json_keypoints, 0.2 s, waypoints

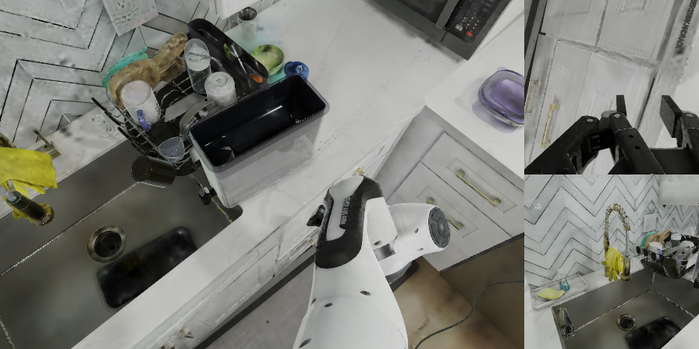R 553 -104 267, 21 49 -85, 32 78 53, 37. Camera 253 -13 1118, 44 7 -89, 16 -99 0
{"arm": {"points": [528.6, -163.3, 368.3, 544.2, -126.7, 251.5, 562.3, -81.7, 282.1]}}

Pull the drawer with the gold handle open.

{"arm": {"points": [551.9, -203.8, 334.1, 581.6, -161.7, 222.0, 599.9, -119.9, 257.4]}}
